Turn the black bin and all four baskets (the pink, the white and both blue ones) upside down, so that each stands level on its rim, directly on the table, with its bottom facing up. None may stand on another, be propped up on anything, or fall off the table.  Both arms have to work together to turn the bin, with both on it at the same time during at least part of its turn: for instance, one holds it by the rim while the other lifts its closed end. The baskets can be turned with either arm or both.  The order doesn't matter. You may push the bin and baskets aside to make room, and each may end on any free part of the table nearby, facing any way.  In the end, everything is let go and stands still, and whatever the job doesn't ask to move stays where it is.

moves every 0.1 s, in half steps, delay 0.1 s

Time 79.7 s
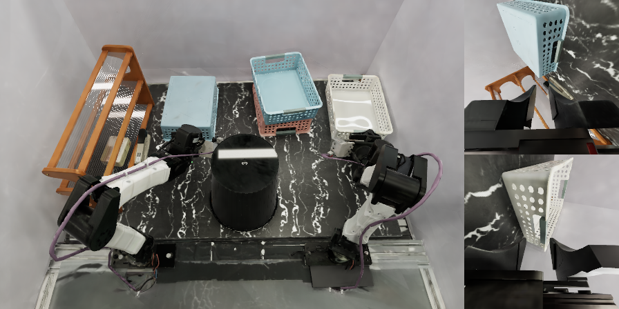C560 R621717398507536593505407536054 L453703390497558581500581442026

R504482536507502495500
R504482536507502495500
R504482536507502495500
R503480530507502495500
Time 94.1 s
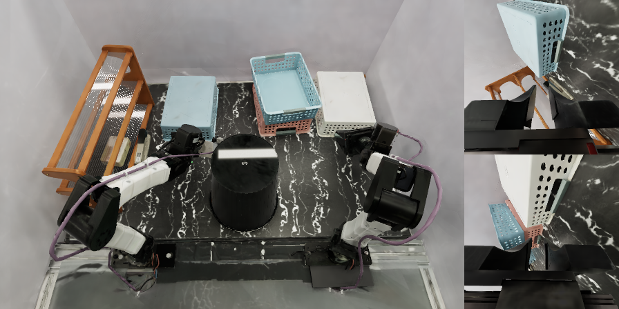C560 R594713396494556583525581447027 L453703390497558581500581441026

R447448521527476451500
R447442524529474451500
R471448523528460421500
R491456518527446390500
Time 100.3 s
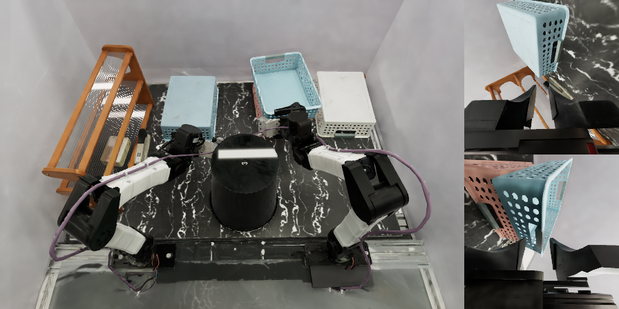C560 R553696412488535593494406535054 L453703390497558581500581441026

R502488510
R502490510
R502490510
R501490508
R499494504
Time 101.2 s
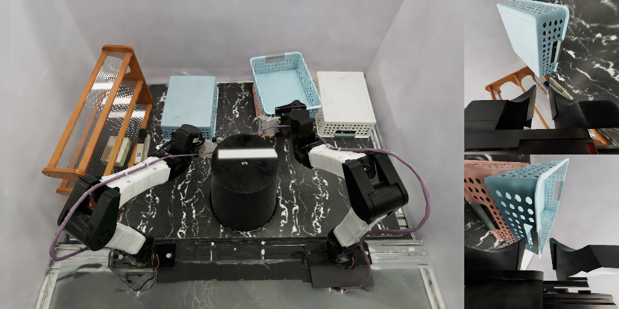C560 R553694413487533593495406533054 L453703390497558581500581441026

R500502500500500498460
R500502500500500500460
R500500500500500500460
R500500500500500500484
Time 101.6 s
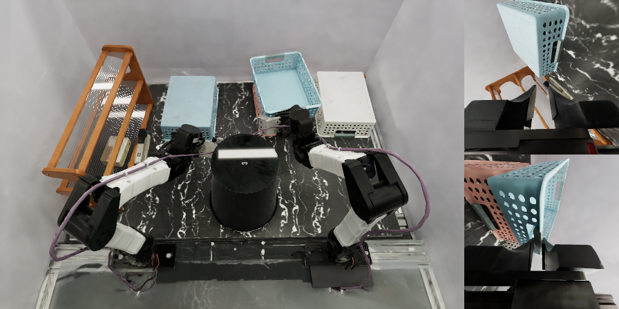C560 R553694413487534593495406533017 L453703390497558581500581441026

R500500500500500500485
R500500500500500500485
hold
R500456500510500500490
R500410500521500503490
R500368500527500504490
R500328500533500505490
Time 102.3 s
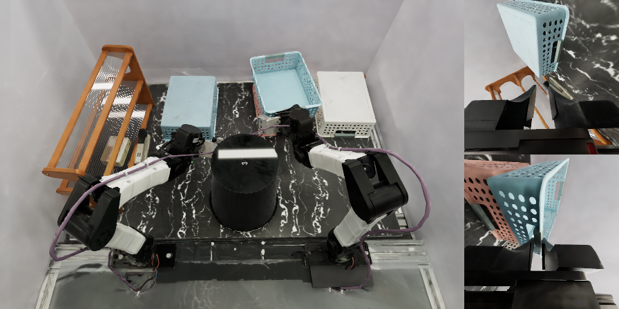C560 R553689414486531594495405530016 L453703390497558581500581441026

R502346498529500506490
R518364483523496506486
R534394468513490506487
R551412451507482509487
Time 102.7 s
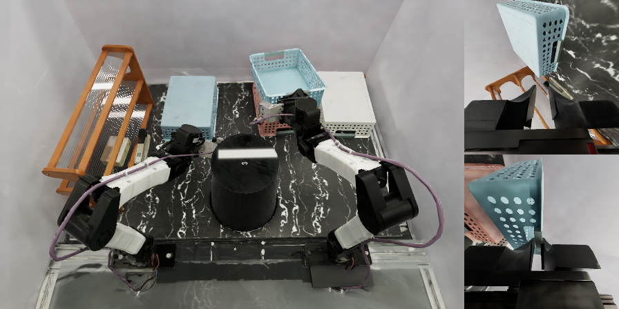C560 R556673413483523596497403523014 L453703390497558581500581441026

R559412438510476515487
R556422430511472517490
R542450422506468515490
R532476422500464514490
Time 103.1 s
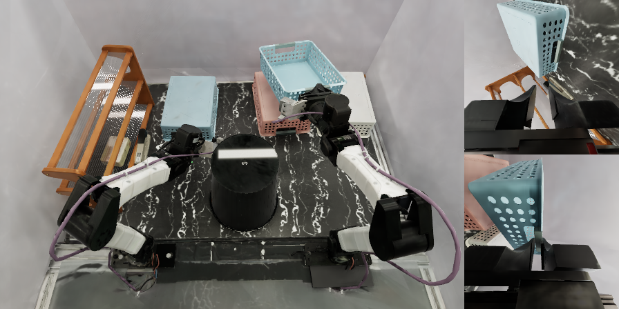C560 R569660404475516596503402517014 L453703390497558581500581441026

R524492423496464515490
R522494420496464515490
R516490419499464516490
R508490422499464516490
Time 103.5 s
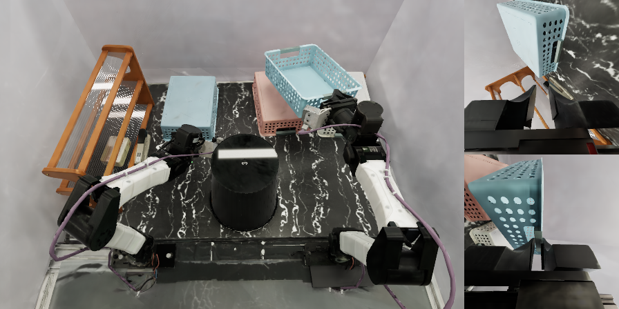C560 R577658395466516593506402519014 L453703390497558581500581441026

R493494440500470512490
R484500448498472512490
R482506452498476510490
R491508453496480511490
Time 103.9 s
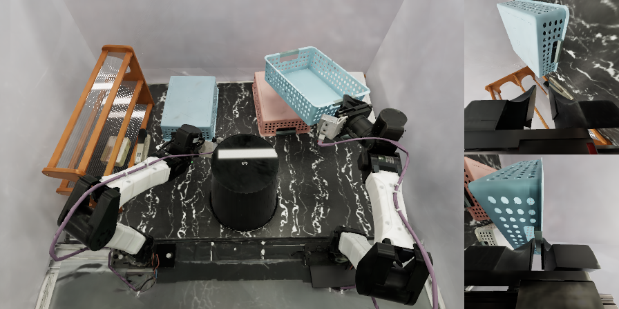C560 R580656387455513588510402519014 L453703390497558581500581441026

R495506458497484509490
R490504463497484509490
R489508467497486509490
R491512469497488509490
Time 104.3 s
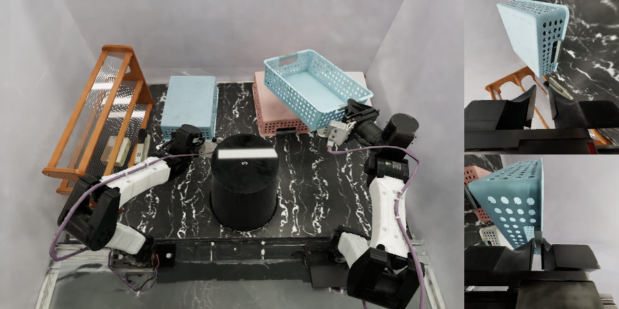C560 R581655384452512587511402519014 L453703390497558581500581441026

R491512471497488507490
R494512473497490507490
R490512477497490507490
R489512481497492505490
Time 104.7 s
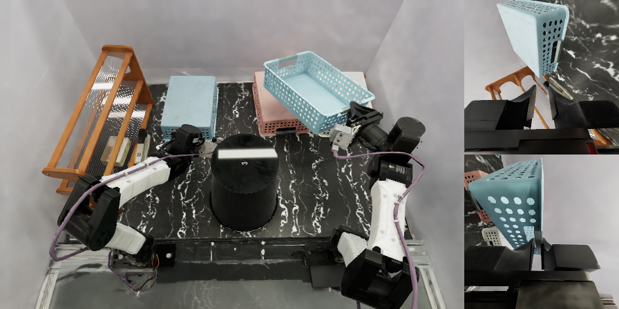C560 R582654381449510586512402518014 L453703390497558581500581441026

R488514486495494505490
R488516490495494505490
R490516489495496505490
R490514489497496505490
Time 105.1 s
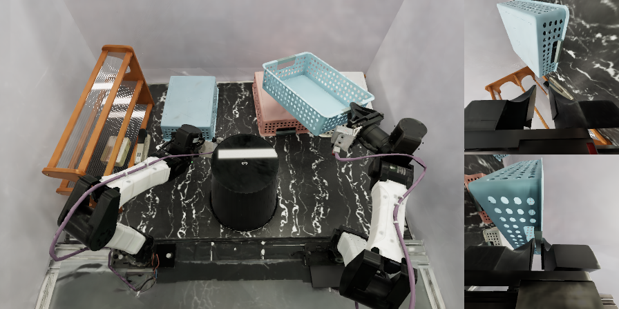C560 R581654380447510584512403519014 L453703390497558581500581441026

R493512491497498505490
R495510495
R498504498
hold
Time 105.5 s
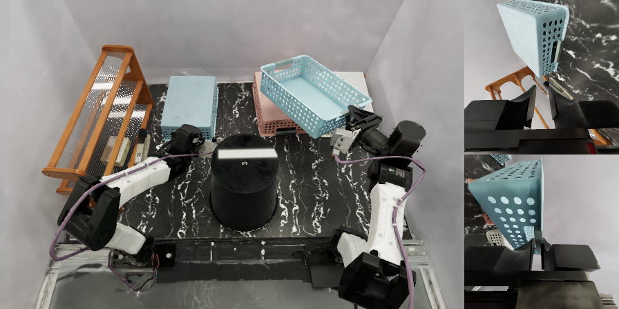C560 R580656379447510584513403521014 L453703390497558581500581441026

hold
hold
hold
R500500502476504538490
R500500502450508579490
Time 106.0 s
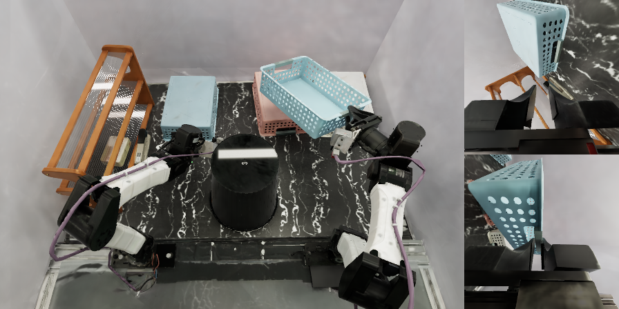C560 R580657379447511584521406525014 L453703390497559581500581441026

R500498502429512612490
R500488502419514630490
R500480500416516637490
R496486499411516644490
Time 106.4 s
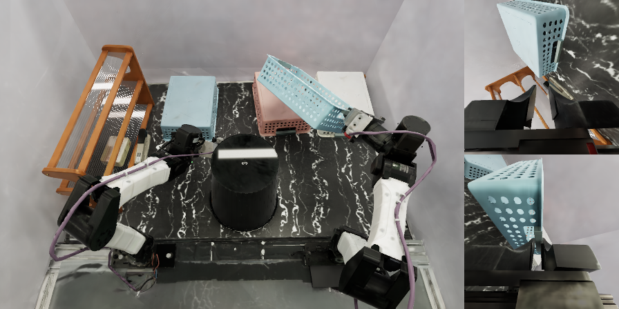C560 R581657380447511584563439548014 L453703390497559581500581441026

R493488495410514646490
R491484493410514648490
R491482495410514648490
R490476498410514648490
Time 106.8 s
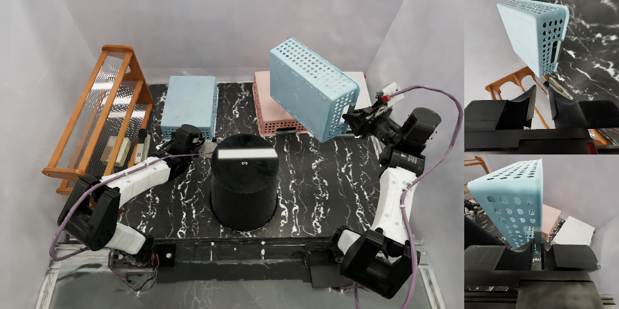C560 R582660379448512584584527548014 L453703390497559581500581441026

R490472498413514645490
R492466499415514645490
R510466474438520605490
R529474451454524566490
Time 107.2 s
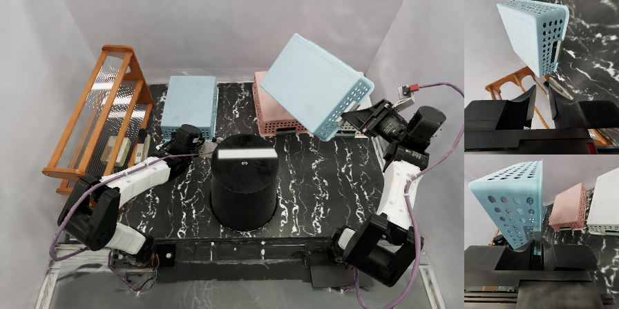C560 R583658378450513585551584518014 L453703390497559581500581441026

R528482449471518533490
R524488433474518516490
R519490426477514510490
R514492435481512505490
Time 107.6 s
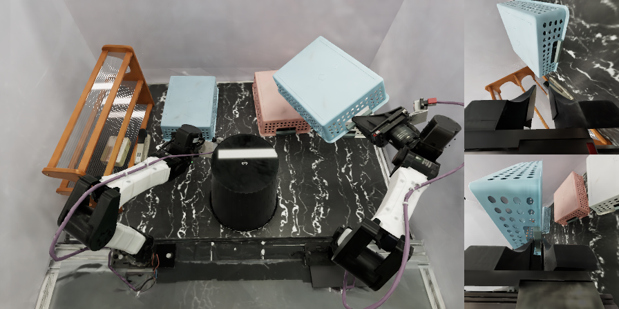C560 R590657369461520590543590499014 L453703390497559581500581441026

R515498427482514503490
R510506422481514505490
R508504432485512504490
R507506426485516504490
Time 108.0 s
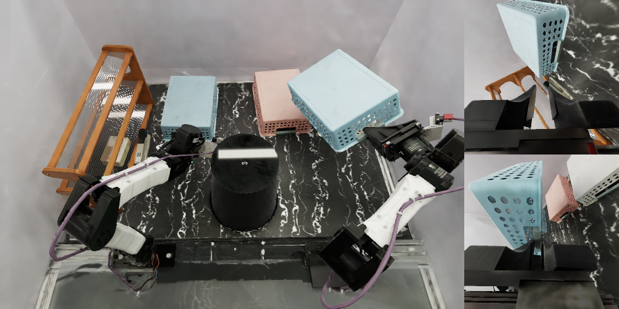C560 R595659361472527592541590486014 L453703390497559581500581441026

R500508421483516507490
R497504432487512506490
R499508429487516508490
R495518428487518510490
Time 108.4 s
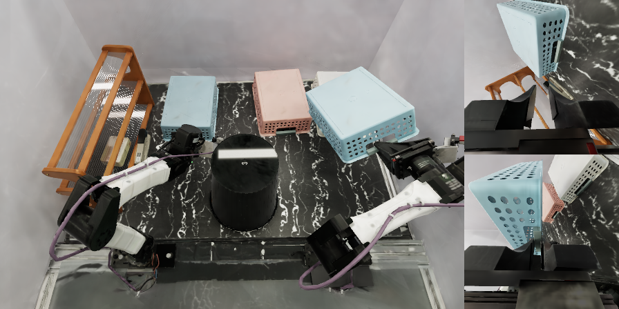C560 R600662349486536592537588471014 L453703390497559581500581441026

R492514438491516509490
R497522442494518511490
R496530448496516511490
R499532454498516512490
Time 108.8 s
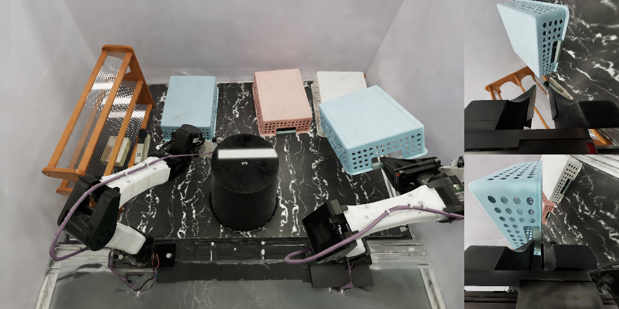C560 R603666341498541591531587462014 L453703390497559581500581441026

R504550461501516516490
R499562470505510519490
R506572473507512521490
R501548484509506519490
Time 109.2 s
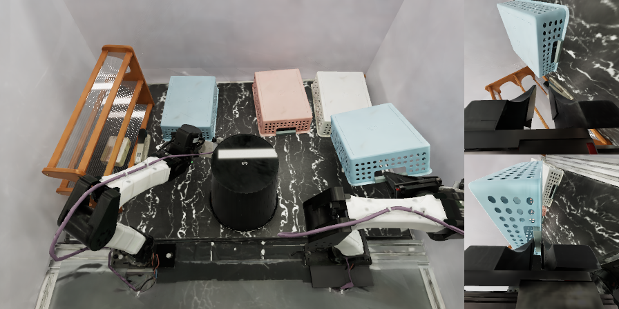C560 R607676334508543590522587456014 L453703390497559581500581441026

R500548488515504520490
R498552490521502519490
R500566488526504524490
R491566497537498527490
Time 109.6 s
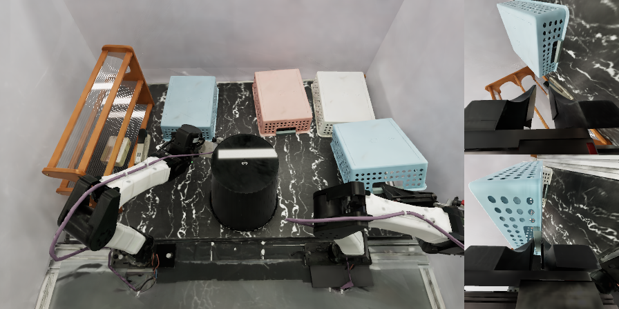C560 R608689330507543590511590457014 L453703390497559581500581441026

R485556506544492525490
R480548513537492518490
R486540516526496512490
R498544510510502498490
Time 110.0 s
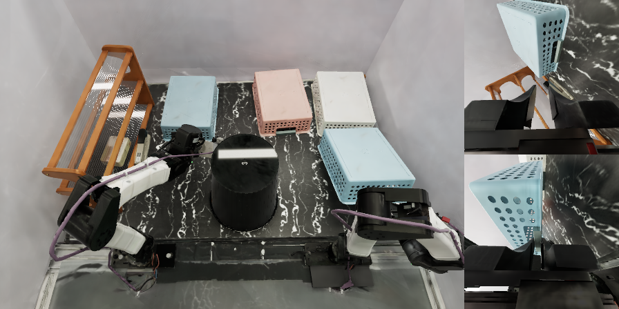C560 R605703330495533594499594467014 L453703390497559581500581441026

R503550506500506498490
R502564500493506505490
R499570496487504508490
R499564492484500502490
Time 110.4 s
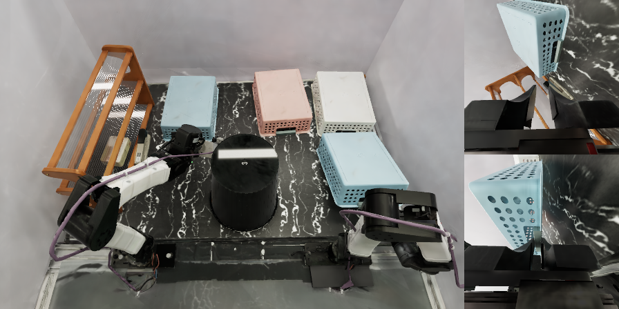C560 R606711330499535594499594465014 L453703390497559581500581441026

R496564488478498501490
R494564485474496504490
R489564483470494505490
R489560483470494505490
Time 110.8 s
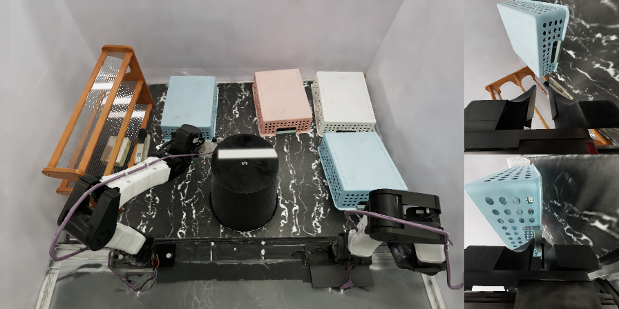C560 R607717330503539592499592461015 L453703390497559581500581441026

R485556484471492507490
R482550487473492508490
R480546487473492508490
R478544487473492508490
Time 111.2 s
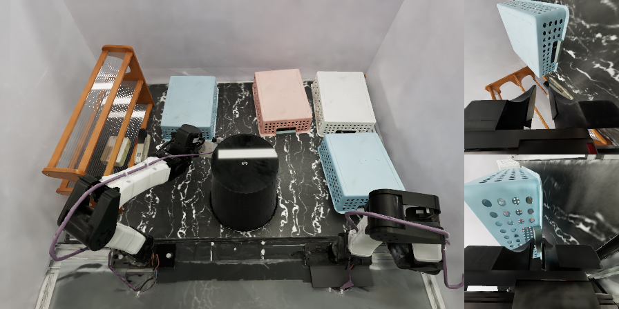C560 R608722329503546589500589454017 L453703390497559581500581441026

R476542488473492508490
R476540488473492510490
R476536488477492510490
R478530487481492509490
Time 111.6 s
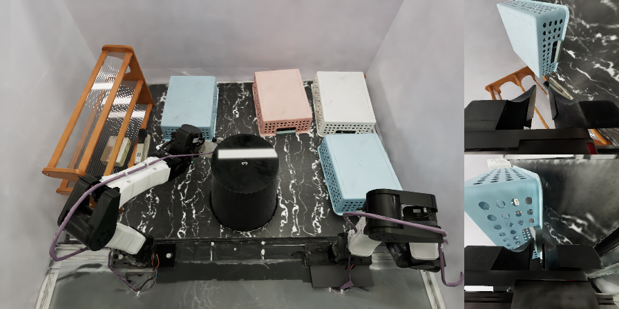C560 R608725329503551586500586449017 L453703390497559581500581441026

R476524490483494509490
R476520490485494510490
R474520490485494510490
R474518490487492510490
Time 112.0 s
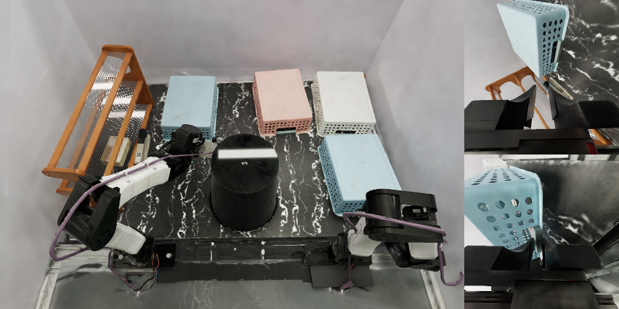C560 R608726328503552585501585448017 L453703390497559581500581441026

R476516492487494510490
R479514493489494508490
R483508495493496507490
R488502498497498505490
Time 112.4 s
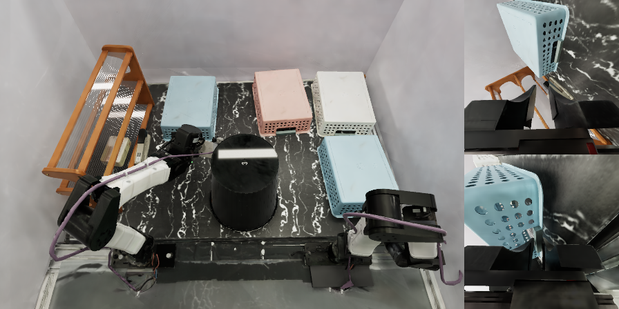C560 R607728327500557582500582443018 L453703390497559581500581441026

R492498501
R494496503
R494494503
R497494505
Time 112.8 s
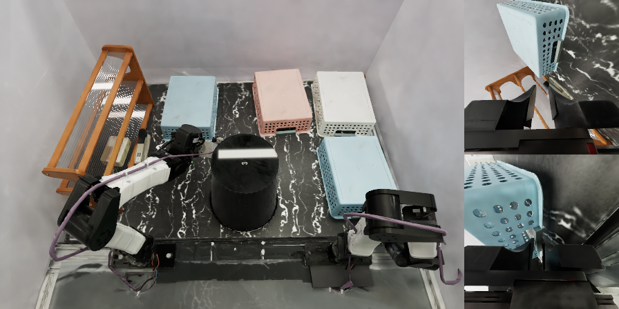C560 R606729327499559581500581441018 L453703390497559581500581441026

R497494505
R499494504
R501494504
R501494504
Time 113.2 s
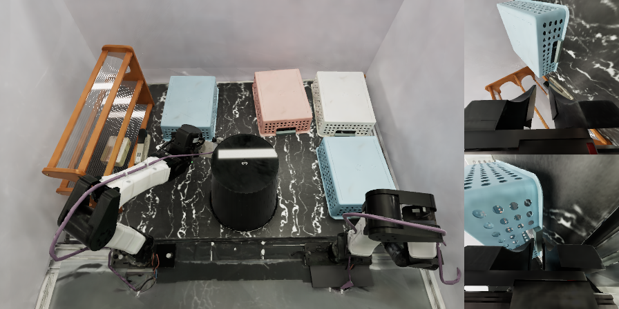C560 R605729327499559581500581441018 L453703390497559581500581441026

R501494504
R501494504
R501494504
R501496504
R503496504
R503496504
R503496504504500501514
R503496504504500501510
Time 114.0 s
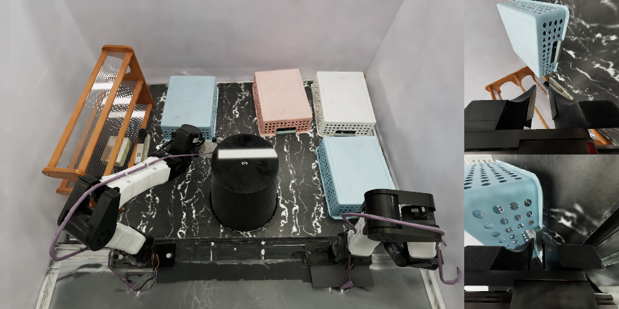C560 R605729327498559581500581441023 L453703390497559581500581441026

R503496504504500501509
R504496501
R506496501
R508498501
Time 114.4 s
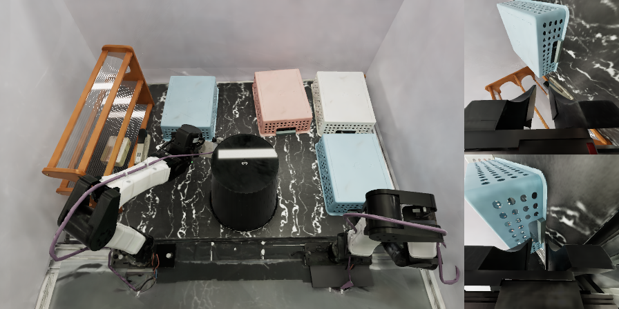C560 R604729327497558582498582442027 L453703390497559581500581441026

R509496482
R511490464
R509476444
R506466432497498494500
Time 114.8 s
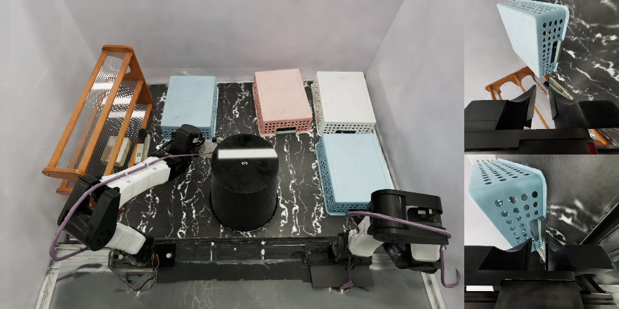C560 R607726323501555583497583445027 L453703390497559581500581441026

R492456434495492497500
R481450442494488501500
R473434456494486503500
R470422466495486505500
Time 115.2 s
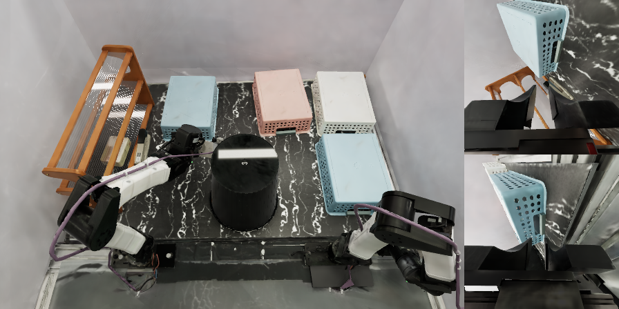C560 R609718315503555583499584445027 L453703390497559581500581441026

R472410478495488505500
R472404486495490507500
R472430492495492509500
R473460494496494511500
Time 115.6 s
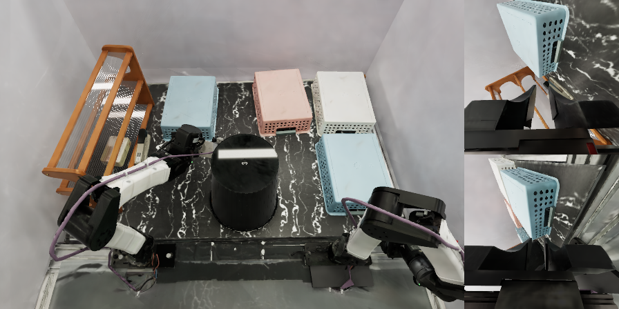C560 R609706313502555583502583445027 L453703390497559581500581441026

R475484496496494511500
R481496493495494507500
R484500490493496505500
R486502490492496503500
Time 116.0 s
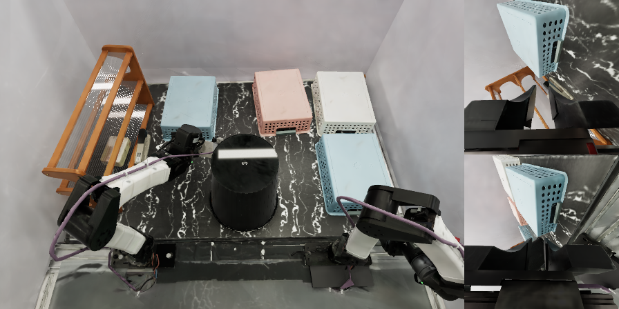C560 R607705314499555584499584445027 L453703390497559581500581441026

R490502489492496503500
R493500493494496501500
R497500494
hold
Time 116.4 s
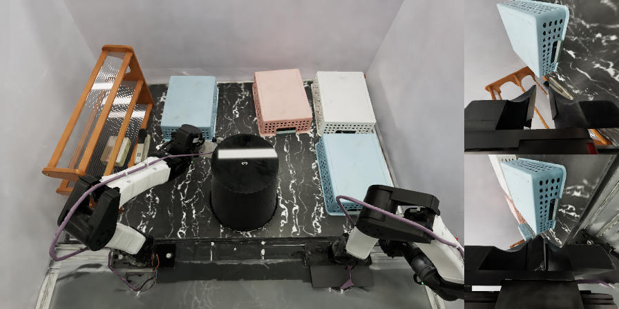C560 R606705313497557582499582443027 L453703390497559581500581441026

hold
hold
hold
hold
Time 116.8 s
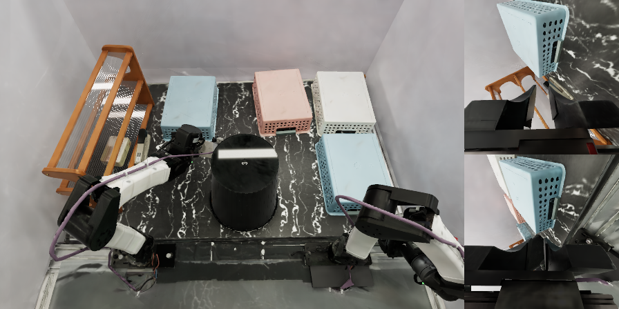C560 R606705313497557582500582443027 L453703390497559581500581441026

hold
hold
hold
hold
